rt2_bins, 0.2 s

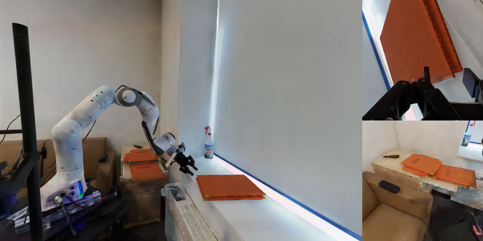R 543 -448 86, 3 -83 -56, 4 56 -83, 46. Camera -348 -858 546, 86 50 -11, 51 -86 3

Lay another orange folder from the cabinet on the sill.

0 126 135 131 141 132 127 90
